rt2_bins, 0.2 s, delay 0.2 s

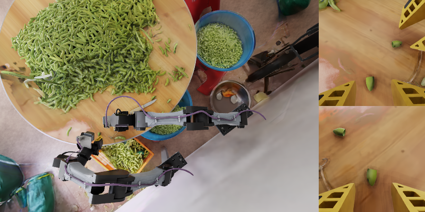R 371 312 30, 36 59 -72, 85 -53 0, 39. L 365 430 53, 46 -58 -68, -74 -66 7, 39. Camera 221 119 958, 9 -6 -99, -59 -81 0

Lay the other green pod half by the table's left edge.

0 128 129 129 128 128 128 146 128 128 128 128 129 128 145
